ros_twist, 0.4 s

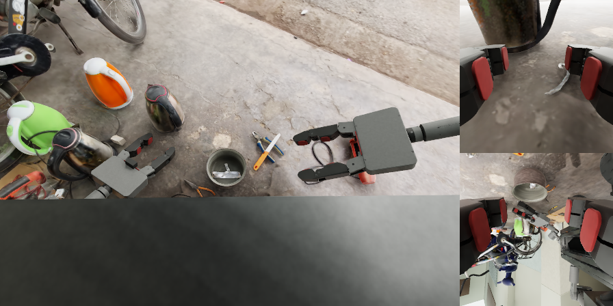R 424 -244 252, 1 85 -53, -100 1 1, 106. L 586 309 31, 80 -48 -36, -55 -83 -10, 106. Base. Camera 139 1 927, 41 -1 -91, -1 -100 0

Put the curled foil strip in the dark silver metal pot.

right_twist: {linear: {x: 0.000, y: 0.000, z: 0.000}, angular: {x: 0.00, y: 0.00, z: 0.00}}
right_gripper: {position: 0.106}
left_twist: {linear: {x: 0.016, y: 0.019, z: 0.000}, angular: {x: 0.01, y: -0.01, z: 0.19}}
left_gripper: {position: 0.106}
cmd_vel: {linear: {x: 0.000, y: 0.000}, angular: {z: 0.000}}
